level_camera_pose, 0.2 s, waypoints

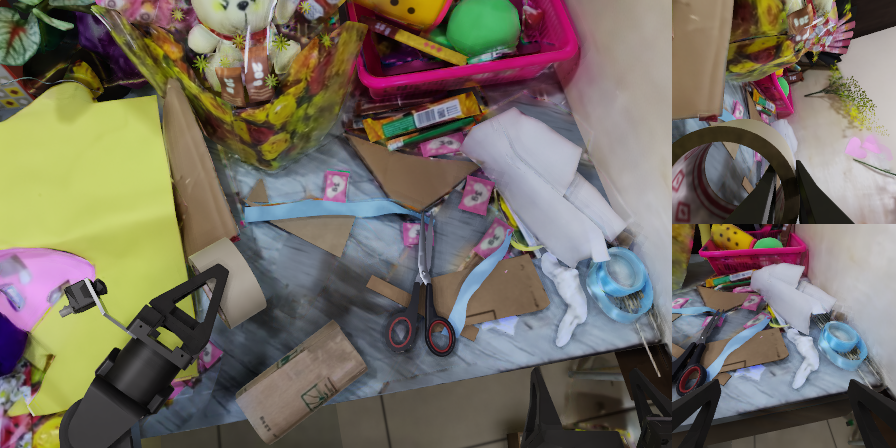R 254 544 27, 1 36 93, 100 0 -1, 99. L -129 512 129, 55 7 84, 26 -96 -9, 14. Camera 642, -1 94 34, 100 1 0
R563636257501536593600500499099 L468628282555507584526404491014

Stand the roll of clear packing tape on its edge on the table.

R564636257 L468640281552497585510401490000
